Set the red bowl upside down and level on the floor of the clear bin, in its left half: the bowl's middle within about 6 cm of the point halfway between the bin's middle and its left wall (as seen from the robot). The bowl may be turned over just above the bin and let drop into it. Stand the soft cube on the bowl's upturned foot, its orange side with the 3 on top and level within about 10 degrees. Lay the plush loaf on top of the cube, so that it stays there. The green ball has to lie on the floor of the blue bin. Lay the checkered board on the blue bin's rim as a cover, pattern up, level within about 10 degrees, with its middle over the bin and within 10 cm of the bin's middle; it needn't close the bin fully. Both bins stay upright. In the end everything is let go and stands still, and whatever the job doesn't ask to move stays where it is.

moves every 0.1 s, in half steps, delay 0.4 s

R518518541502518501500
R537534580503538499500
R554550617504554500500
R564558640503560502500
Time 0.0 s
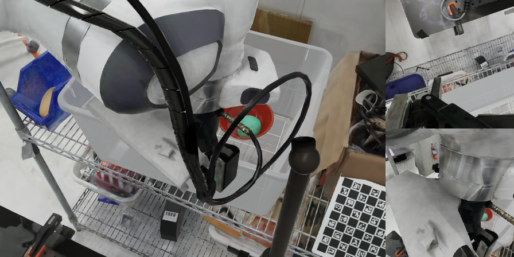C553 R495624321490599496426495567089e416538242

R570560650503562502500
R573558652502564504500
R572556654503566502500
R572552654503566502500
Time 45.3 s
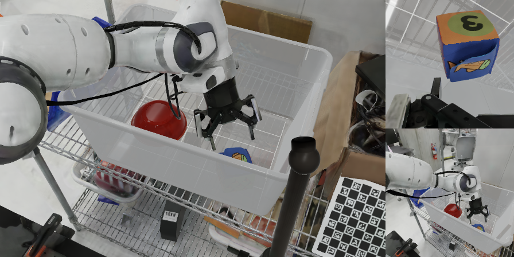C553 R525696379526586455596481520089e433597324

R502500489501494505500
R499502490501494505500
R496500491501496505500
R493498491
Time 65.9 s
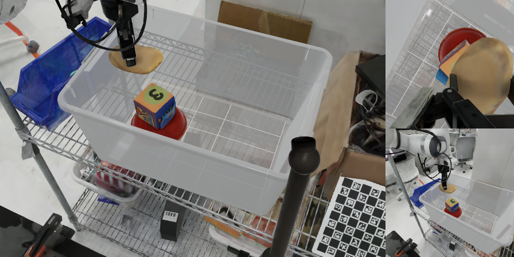C553 R466662418504600493477507597057e427570310

R518534501477466503490
R513508501485478505490
R508492498492486505490
R505482496494492506490
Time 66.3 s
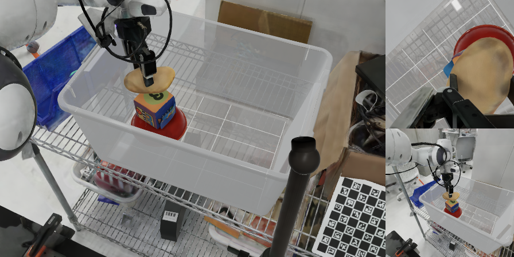C553 R472677416511597477450525583057e430583319

R501480491494494506490
R500480488494494506490
R498484487494494506490
R499488490495496504490
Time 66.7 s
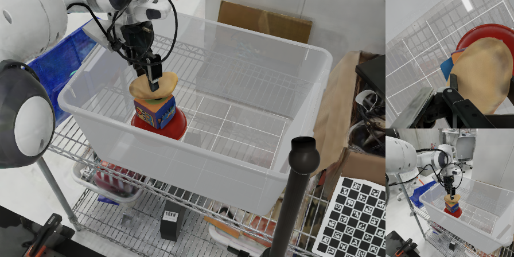C553 R473683417513595473443530576057e431593322

R500494493
R498498496
hold
hold
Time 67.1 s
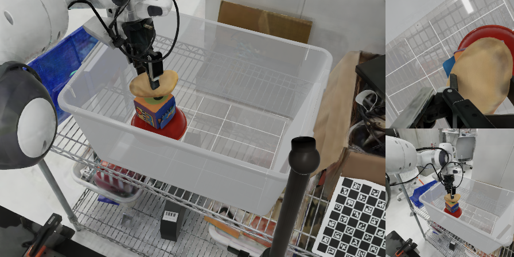C553 R474681416513595472441530575056e432593323

hold
hold
hold
hold
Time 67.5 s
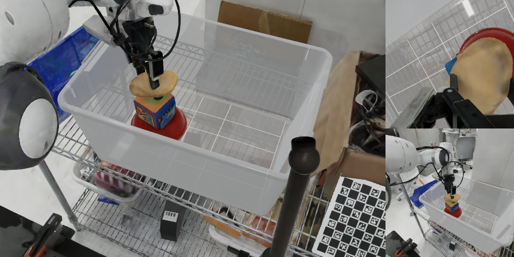C553 R473680416512595471440530574056e432594323

R498512511
R494524522
R494534522
R496542519
R497534512
R499522509
R500510507503502499534
R500504507504504500534
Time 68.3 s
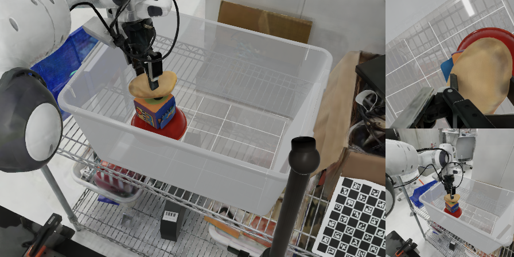C553 R473683417512595470440531574056e432597324

R500502507503504499534
R500502507503504499527
R499502506503504499518
R500504504503504499509
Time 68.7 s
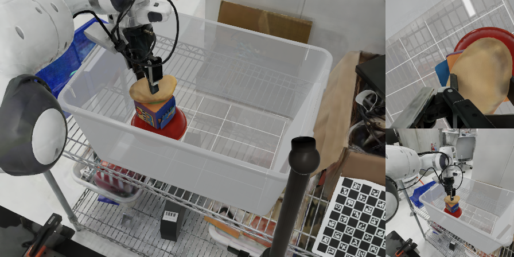C553 R473687418512595470439531573059e432601325

R499466497506500497500
R501428491510498494500
R504394470511488490500
R505370447508480486500
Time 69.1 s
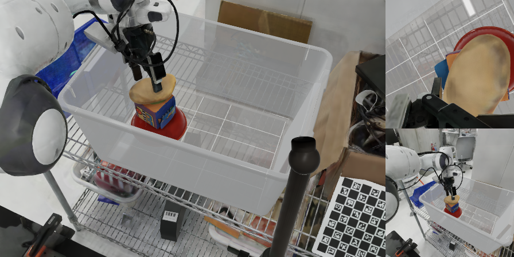C553 R473686418512595470439531573089e432600325

R506364418505468484500
R507370397501460482500
R513382375496450479500
R515392360494444478500
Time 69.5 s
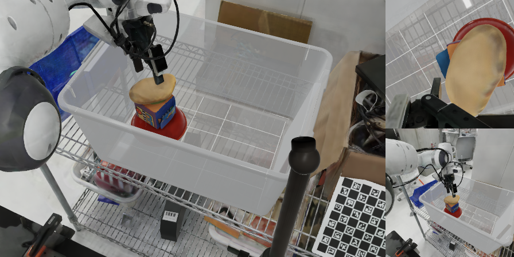C553 R474679420516596476439529574090e431593322

R519408349492438479500
R523422342492436479500
R529438336492434479500
R532452331493434480500
